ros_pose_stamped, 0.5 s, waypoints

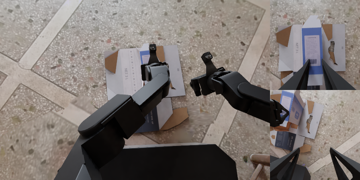R 425 -233 230, 33 11 -94, 33 -94 0, 83. L 513 -51 140, 43 1 -90, 6 -100 1, 33. Camera 226 64 950, 23 -5 -97, -5 -100 4
right_pose: {position: {x: 0.4250, y: -0.2332, z: 0.2298}, orientation: {x: -0.971, y: -0.164, z: -0.173, w: 0.028}}
right_gripper: {position: 0.0835}
left_pose: {position: {x: 0.5126, y: -0.0509, z: 0.1400}, orientation: {x: -0.975, y: -0.029, z: -0.222, w: 0.001}}
left_gripper: {position: 0.0326}

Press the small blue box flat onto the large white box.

right_pose: {position: {x: 0.4248, y: -0.2334, z: 0.2296}, orientation: {x: -0.971, y: -0.164, z: -0.173, w: 0.028}}
right_gripper: {position: 0.0828}
left_pose: {position: {x: 0.5101, y: 0.0098, z: 0.1191}, orientation: {x: -0.970, y: -0.031, z: -0.243, w: 0.007}}
left_gripper: {position: 0.0342}
